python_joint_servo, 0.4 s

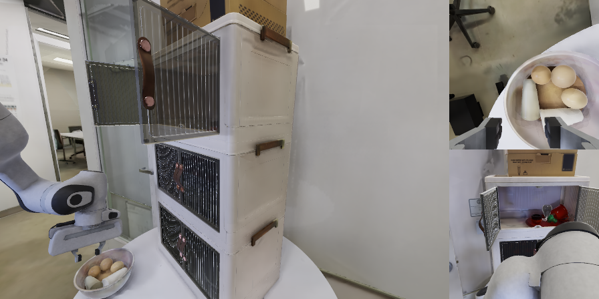R joints 73 47 -31 -120 45 138 -23, 377 314 144, -24 -10 -97, 94 -26 -21, 42. Camera 82 -322 629, 90 40 -20, 41 -91 1
arm.servo_j([1.278, 0.825, -0.538, -2.096, 0.793, 2.413, -0.398])
arm.gripper.move(0.042)

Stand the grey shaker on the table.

arm.servo_j([1.282, 0.859, -0.563, -2.059, 0.748, 2.363, -0.384])
arm.gripper.move(0.044)
